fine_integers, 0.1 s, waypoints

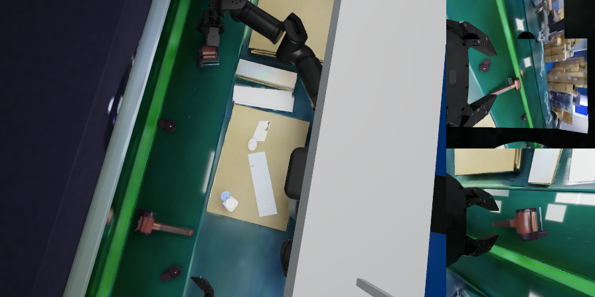R 529 -650 126, 15 -25 -96, 98 19 10, 73. L 374 454 242, 75 -31 -59, -37 -93 1, 108. Camera 297 104 1308, 4 -17 -98, -98 -22 0
52855,-65000,12559,18382,21873,-1418,7303,37411,45426,24171,26011,-4939,13237,10780

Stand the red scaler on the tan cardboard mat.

52943,-65295,12332,18119,21931,-1388,7157,37411,45426,24171,26011,-4939,13237,10780
